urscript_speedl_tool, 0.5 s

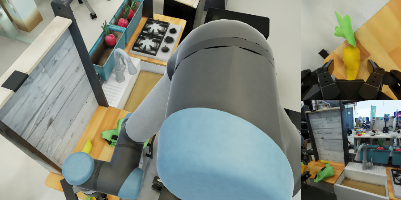R -173 816 154, 1 100 0, -51 0 86, 66. Camera 1227, 0 83 55, 100 0 0

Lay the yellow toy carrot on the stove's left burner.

speedl(in_tool([0.003, 0.000, 0.024, 0.00, 0.00, -0.01]), a=5)
rq_move(177)
